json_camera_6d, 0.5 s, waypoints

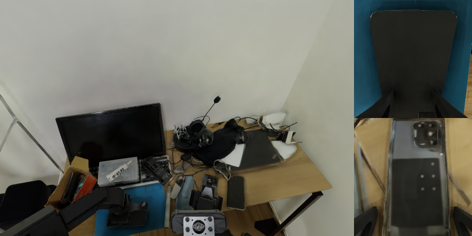R 131 365 943, 16 20 97, 96 19 -20, 87. L -218 412 883, 2 69 73, 5 72 -69, 45. Camera 946, -1 -69 -72
{"right": {"position": [0.131, 0.365, 0.943], "rotation": [0.227, -0.960, 0.163, 0.960, 0.192, -0.202], "gripper": 0.087}, "left": {"position": [-0.218, 0.412, 0.883], "rotation": [0.999, -0.045, 0.020, 0.046, 0.725, -0.688], "gripper": 0.045}}

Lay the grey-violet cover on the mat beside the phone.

{"right": {"position": [0.131, 0.368, 0.944], "rotation": [0.222, -0.960, 0.169, 0.962, 0.188, -0.199], "gripper": 0.058}, "left": {"position": [-0.218, 0.390, 0.862], "rotation": [0.999, -0.040, 0.017, 0.041, 0.725, -0.688], "gripper": 0.046}}
